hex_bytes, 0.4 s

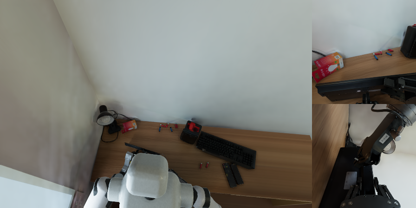R -52 1264 395, -75 -10 65, -4 -98 -20, 31. L -104 1291 407, 36 38 85, 92 0 -39, 0. Camera 1362, 2 84 54, 100 -3 0

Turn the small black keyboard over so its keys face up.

7FC8088028018027FB4187EE8067FD7FF7F6801FFF
